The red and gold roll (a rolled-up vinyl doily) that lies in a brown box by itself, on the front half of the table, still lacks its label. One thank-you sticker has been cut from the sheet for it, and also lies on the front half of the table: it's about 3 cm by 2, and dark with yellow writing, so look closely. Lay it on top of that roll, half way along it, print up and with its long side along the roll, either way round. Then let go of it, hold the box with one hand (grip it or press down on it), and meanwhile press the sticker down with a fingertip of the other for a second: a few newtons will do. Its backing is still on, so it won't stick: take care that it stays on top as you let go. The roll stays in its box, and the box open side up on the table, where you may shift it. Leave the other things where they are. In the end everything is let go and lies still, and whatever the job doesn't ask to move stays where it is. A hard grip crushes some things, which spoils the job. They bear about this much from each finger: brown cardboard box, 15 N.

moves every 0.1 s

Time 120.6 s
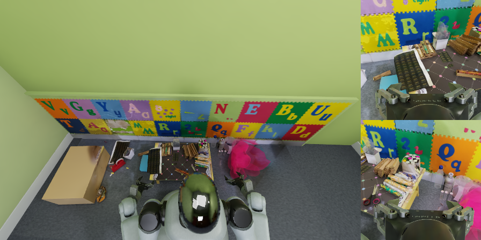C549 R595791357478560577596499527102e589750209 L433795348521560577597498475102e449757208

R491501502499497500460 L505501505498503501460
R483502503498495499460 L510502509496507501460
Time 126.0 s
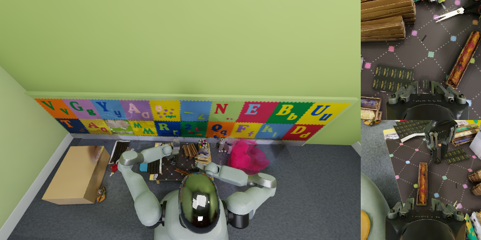C549 R514827372448583522539500592039e632740316 L481839395522598503513500401029e410713345

L499502498
L499502498
L499502499
L499502499
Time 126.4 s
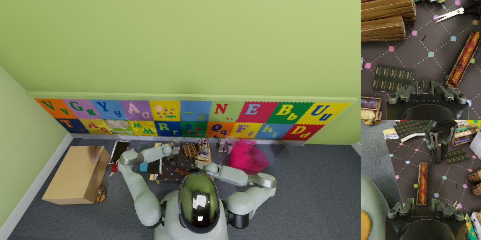C549 R514827372448583522539500592039e632740316 L481839395522598503513500401029e410713345

L499502498500500500484
L498502498500500500484
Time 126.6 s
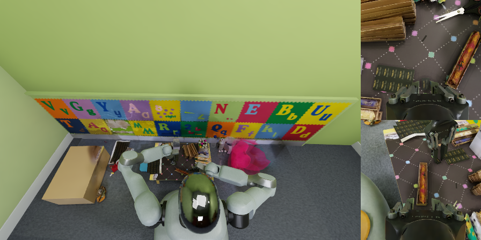C549 R514827372448583522539500592039e632740316 L481839395522598503513500401021e411713345

L498502498499500500489
L498501498e502496502
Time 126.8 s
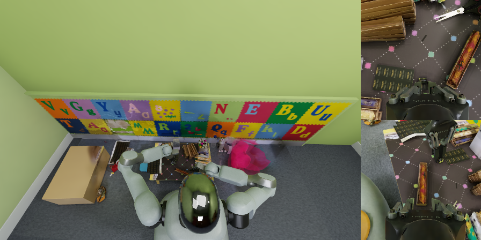C549 R514827372448583522539500592039e632740316 L481839395522598503513500401016e410713345

L499501499e502496502
L499501499
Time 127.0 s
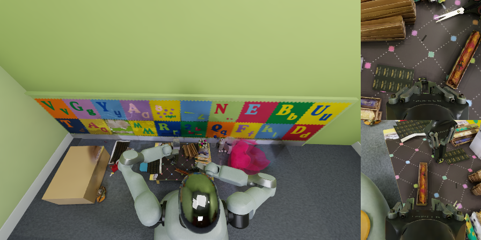C549 R514827372448583522539500592039e632740316 L481839395522598502513500401016e411712346

L499497499
L499494499
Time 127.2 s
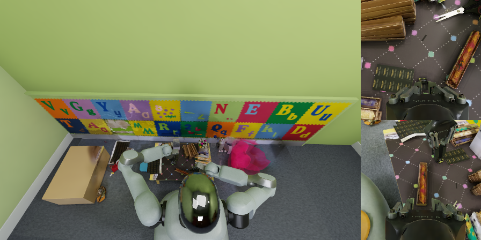C549 R514827372448583522539500592039e632740316 L481839395522598502513499401016e411712346

L500483497500501501500
L503473497501503500500e497475500
